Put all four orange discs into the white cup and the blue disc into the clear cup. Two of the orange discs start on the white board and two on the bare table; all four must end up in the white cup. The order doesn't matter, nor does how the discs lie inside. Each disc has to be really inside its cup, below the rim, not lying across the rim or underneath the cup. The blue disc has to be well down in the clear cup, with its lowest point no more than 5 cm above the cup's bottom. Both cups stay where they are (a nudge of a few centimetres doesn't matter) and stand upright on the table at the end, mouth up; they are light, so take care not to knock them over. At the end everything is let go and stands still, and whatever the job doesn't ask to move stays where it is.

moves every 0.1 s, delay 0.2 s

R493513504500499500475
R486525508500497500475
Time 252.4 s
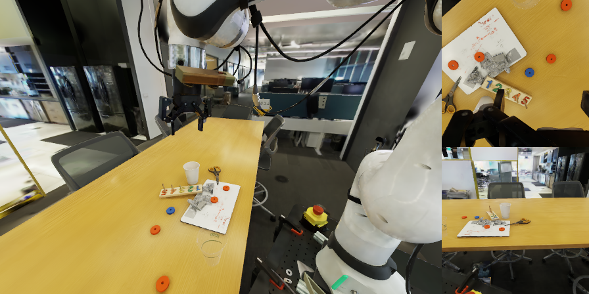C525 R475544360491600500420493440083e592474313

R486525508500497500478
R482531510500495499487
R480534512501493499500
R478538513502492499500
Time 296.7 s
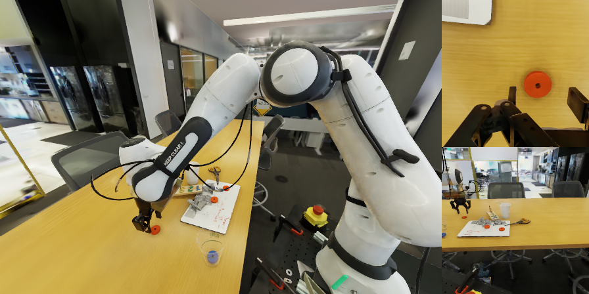C525 R436634353500600500477500403058e536505343

R502498500
R502499500
R502499500
R502499500
R502499500
R502499500
R502499500
R502499500
R502499500
R502499500
R502499500
R502499500
R502499500
R502499500
R502507500
R502516500
R501521500
R498524499
R495522499
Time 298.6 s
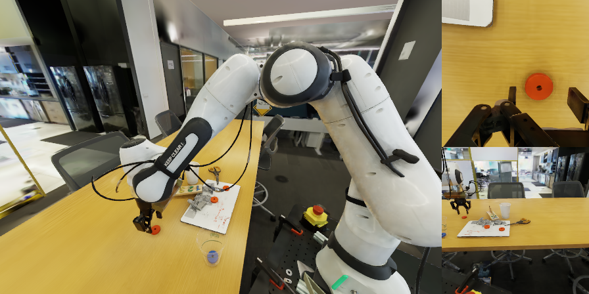C525 R437635353501600501477501403058e536505343

R494518499
R493513499
R492509499
R492507499
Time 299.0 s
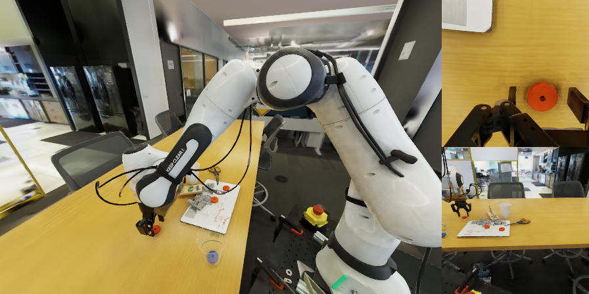C525 R438640353501600501477501403058e535507344

R492506499
R493506500
R494505500
R495503501500499500460
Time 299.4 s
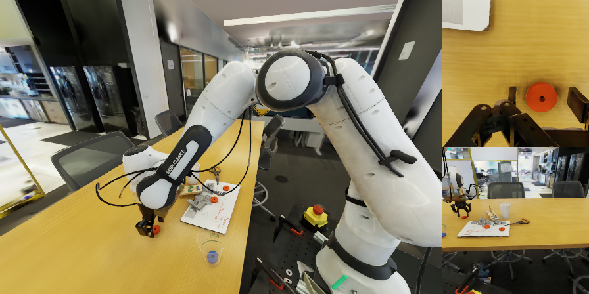C525 R437641353500600501477501403058e534507344

R497501501500499500460
R498500501500499500460
R500499500500500500460
R501499500500500499462
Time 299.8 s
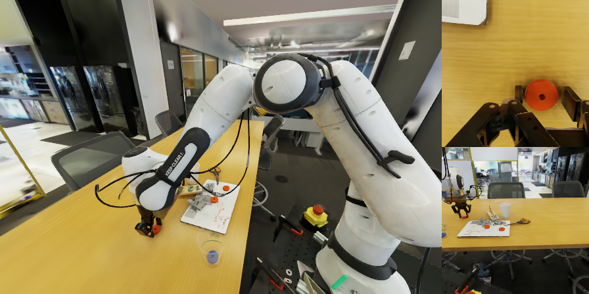C525 R436642353500600501477501403037e533509344

R502499500500500499463
R502499500500500499463
R502499500
R502499500
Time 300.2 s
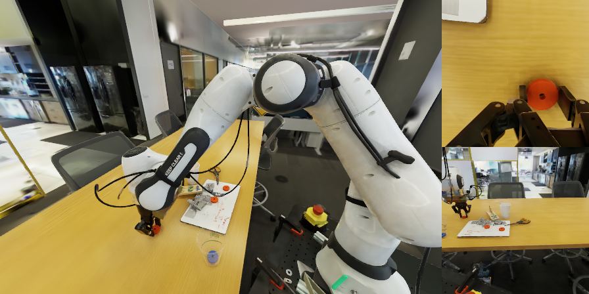C525 R436642353500600501477501403037e533509344

R502499500
R502499500
R502483500
R501467501
R504445508
R508429514499501500490
R516427527498504500490
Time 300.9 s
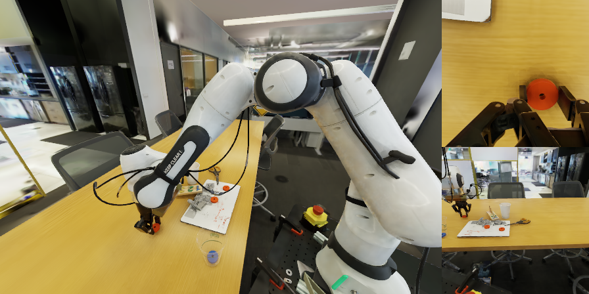C525 R435639354501600502477502403037e535507344

R522432539497506501490
R525450544497507501490
R526467542496507501490
R525479537496507500490
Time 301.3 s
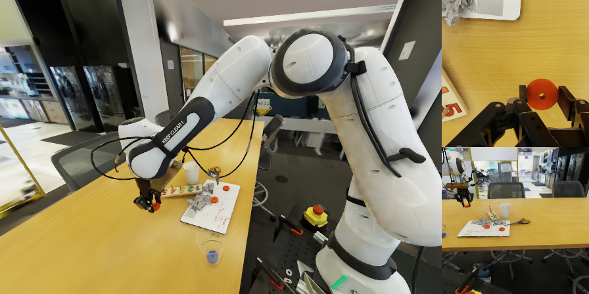C525 R437618365500600503472503404037e542499343

R519489523496504500490
R518491524497505500490
R517491527497505501490
R518490534497507501490
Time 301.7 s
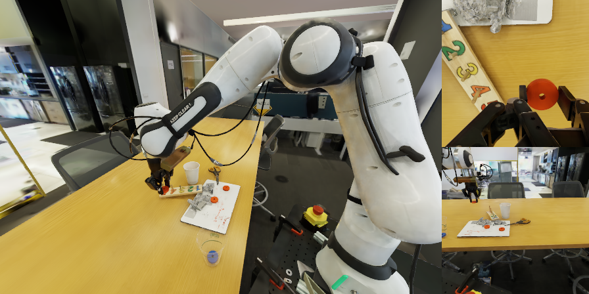C525 R442611379501600503465503406037e547496346

R515490529497505501490
R515492531497505501490
R515493533497505501490
R516494537497506501490
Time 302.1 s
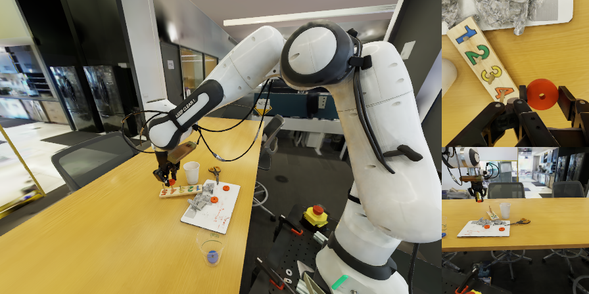C525 R446610388501600502459503409037e549496348

R513496529497505501490
R512498531497504501490
R511500532497504501490
R512501538497504501490
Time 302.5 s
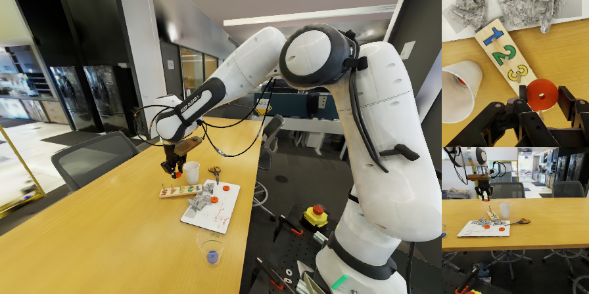C525 R451608400501600503453503412037e550496350

R509502531497503502490
R509503533497502502490
R508504534496502502490
R508503534496501502490
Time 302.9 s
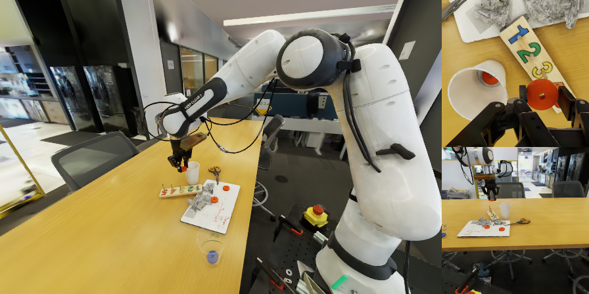C525 R455608411502600503449504414037e551497353

R507503532496501502490
R505503528497500502490
R503503522497500502490
R502503517497499502490
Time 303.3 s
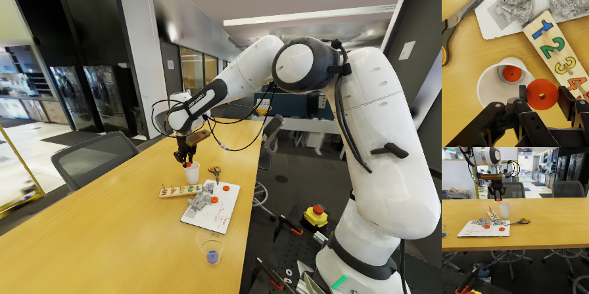C525 R458608421502600503447504415037e551499357

R501503513497499502490
R501502511497499502490
R501502510497499502490
R501502509497499502490
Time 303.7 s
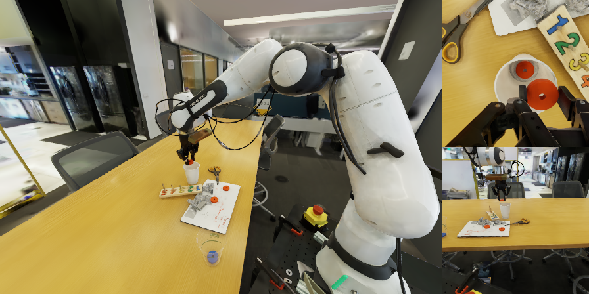C525 R460608427502600503447504415037e551501359

R501502509497499502490
R501502509496499502490
R500503507496499502490
R499503504497500502490
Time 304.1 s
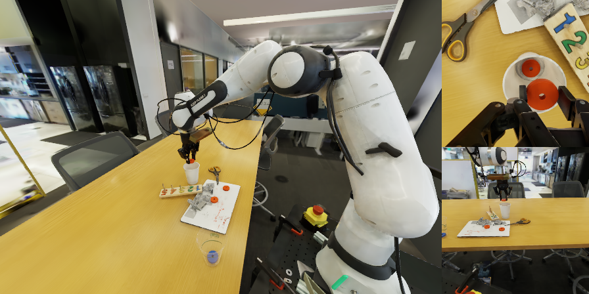C525 R461608430502600503447504415037e551502360

R498503502497500502490
R498502500497499502490
R498502500497499502490
R498502500497499502490
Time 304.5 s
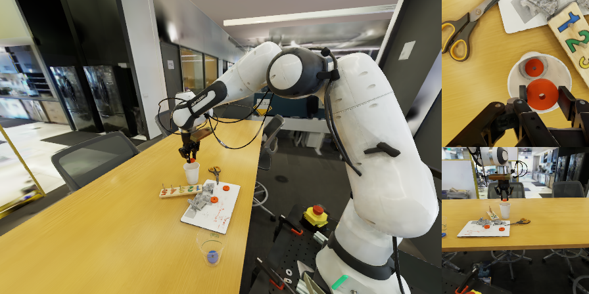C525 R461608431502600503447503415037e551502361

R498502500498500502490
hold
hold
hold
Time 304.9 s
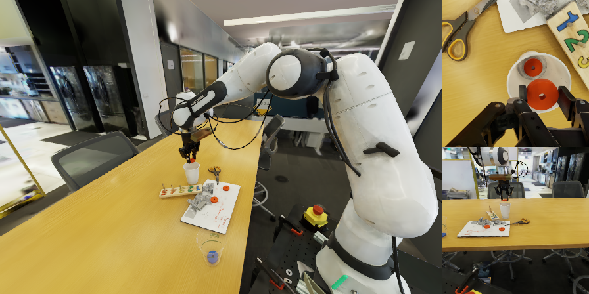C525 R461608431501600501447502415037e551503362

R498499499
hold
hold
hold
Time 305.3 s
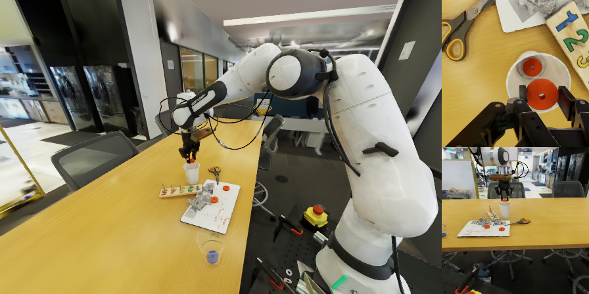C525 R461609431501600500447501415037e551503362

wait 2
R500514500
R500527500
R500538500
R501544501
R502539501
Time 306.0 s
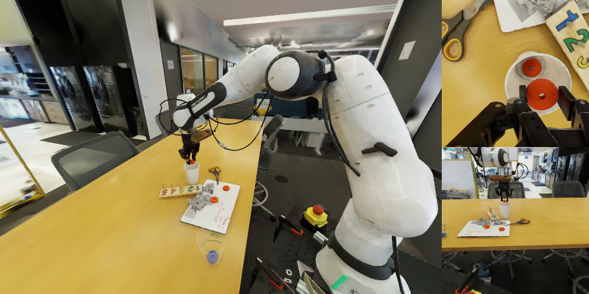C525 R460613431500600499447500415037e550505363

R502531502
R503520503
R503512503
R504505503
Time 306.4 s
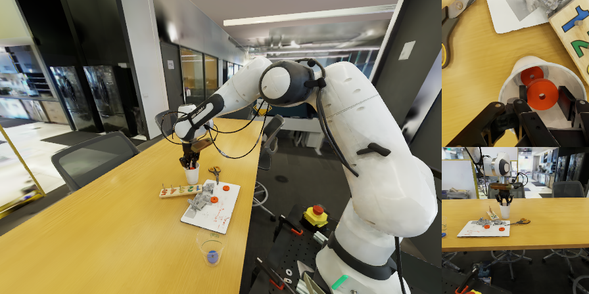C525 R460624430500600498447498415037e548509365

R504502504
R504501504
R504501503
R504501503503500499514
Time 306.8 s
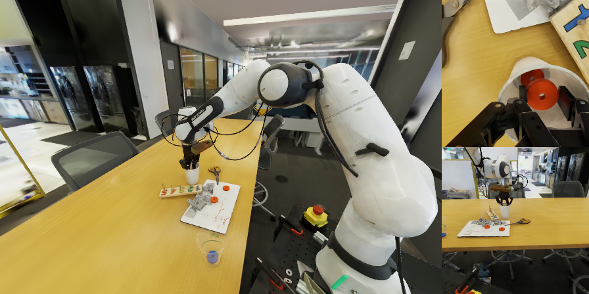C525 R460625430499600498447498415037e548510366

R504501503
R505501503
R504501501502500499496
R503500500501500499490
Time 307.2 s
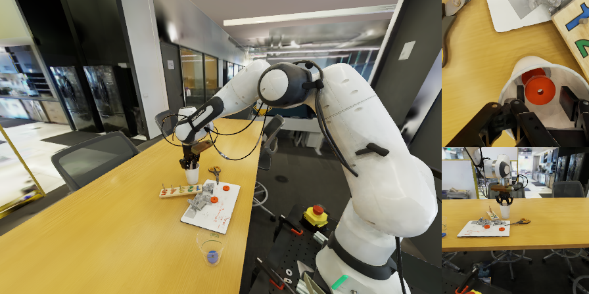C525 R460625431499600499448499415046e548510366

R503500499501500499491
R502499499
R501497498
R501498498
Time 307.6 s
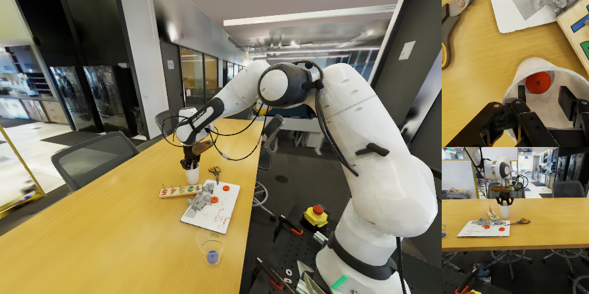C525 R460626432500600500448500415041e548510366

R501498499
R500498500
hold
hold
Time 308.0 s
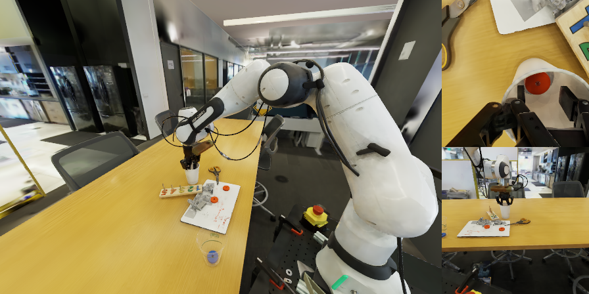C525 R461626431500600500448501415041e548509365

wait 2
R500489499
R500479499
R501458498
R504441495
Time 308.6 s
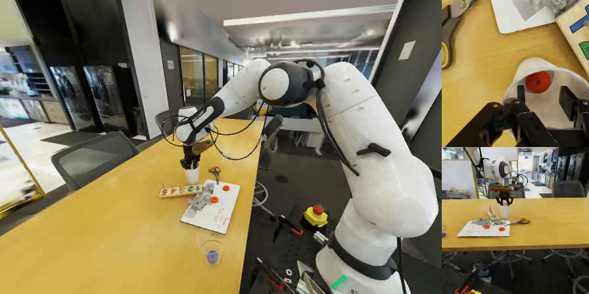C525 R460624432500600501448501415041e548508365

R513445482498496499500
R520456470497492499500
R526471461496488499500
R532487455496486499522
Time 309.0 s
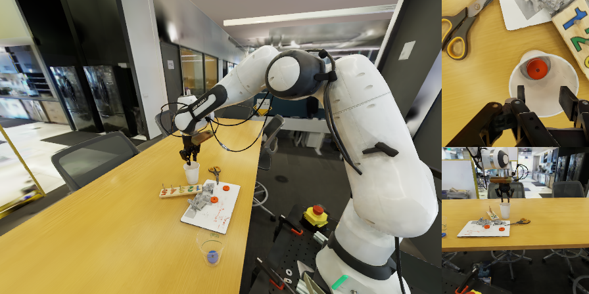C525 R462608431500600504449503414041e552501360

R535496453496485500523
R536501453496485501519
R527501464497489502511
R526503466497489503500
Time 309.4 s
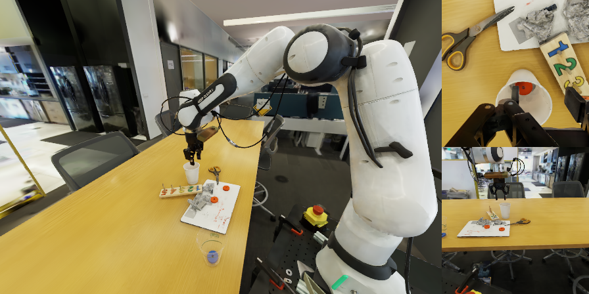C525 R470605421503600503459503409056e558493354

R525504465498488503500
R527507461498486503500
R521505469498489503500
R521508469498489503500
